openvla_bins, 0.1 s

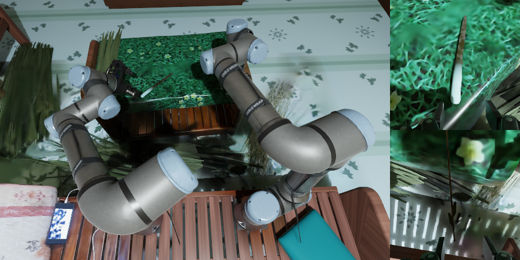R 182 -163 1004, 10 68 73, 96 -27 12, 48. L -275 -182 999, 34 -2 94, 81 51 -28, 51. Camera 1075, -1 -46 -89

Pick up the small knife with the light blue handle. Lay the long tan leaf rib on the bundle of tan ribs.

127 128 130 126 128 127 109 129 127 130 128 129 129 120
